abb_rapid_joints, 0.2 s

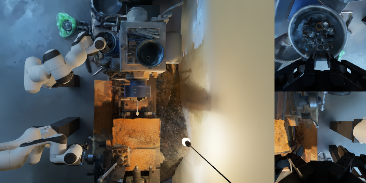R joints 0 -39 -1 -154 0 111 45, 321 -253 309, -5 1 -100, -100 1 5, 85. L joints -2 35 31 -131 -1 165 31, 430 570 4, -9 29 -95, -79 -61 -11, 25. Camera 689 141 1981, 3 0 -100, 100 1 3
T_ROB_R: MoveAbsJ [-0.5,-39.5,-0.8,-153.9,0.0,111.4,45.0], vmax, fine, tool0;
T_ROB_R: g_MoveTo 84.9;
T_ROB_L: MoveAbsJ [-2.0,35.5,31.3,-131.4,-0.6,164.9,31.4], vmax, fine, tool0;
T_ROB_L: g_MoveTo 24.6;

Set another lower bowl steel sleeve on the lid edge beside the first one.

T_ROB_L: MoveAbsJ [-3.7,35.8,33.2,-130.9,0.7,162.7,29.9], vmax, fine, tool0;
T_ROB_L: g_MoveTo 0.2;
